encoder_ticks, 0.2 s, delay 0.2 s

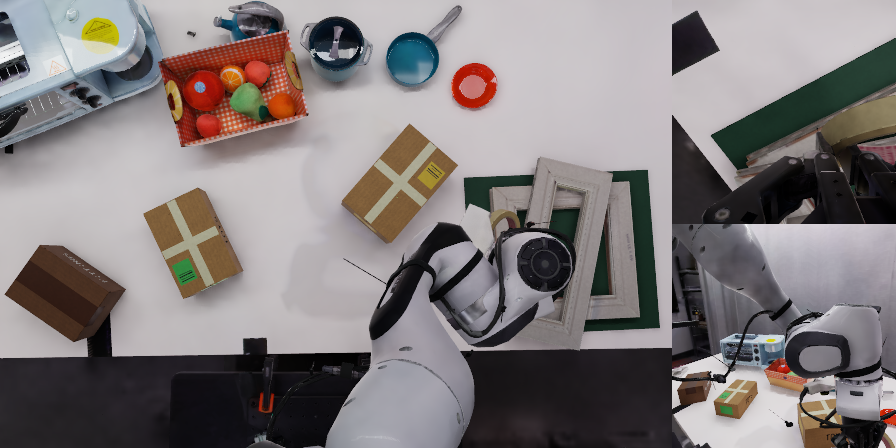R joints 16 22 -51 -132 22 148 66, 423 -329 151, -2 -11 -99, 90 -44 3, 12. Camera 441 -23 1165, 6 -2 -100, 0 -100 2
2230,2302,1473,542,2295,3733,2802,12

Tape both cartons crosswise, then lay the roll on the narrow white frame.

2204,2452,1457,602,2259,3810,2790,0
